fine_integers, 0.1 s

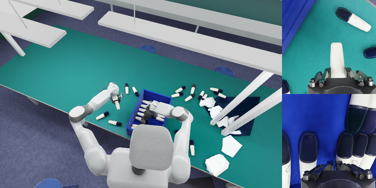R 457 30 23, -25 39 -89, -94 11 31, 7. L 602 269 156, 8 -2 -100, -38 92 -5, 33. Camera -108 1 1444, 55 3 -83, 9 -100 3
45688,2982,2345,-19173,22904,7299,729,60210,26904,15553,-5983,30050,-589,3334

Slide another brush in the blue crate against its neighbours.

44709,3029,2172,-18927,23055,6582,803,60214,26902,15558,-5983,30055,-577,1960
